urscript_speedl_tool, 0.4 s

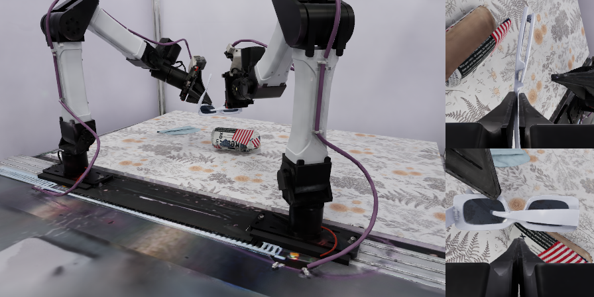R 13 211 1005, -40 21 89, 91 0 40, 0. L -45 218 1067, 91 42 0, 34 -74 -58, 4. Camera 383, 0 33 94, 100 0 0

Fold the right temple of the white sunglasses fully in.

speedl(in_tool([0.013, -0.145, -0.013, -0.01, 0.00, -0.01]), a=5) # right
rq_move(254) # right
speedl(in_tool([0.000, -0.001, 0.001, 0.00, 0.00, 0.00]), a=5) # left
rq_move(255) # left
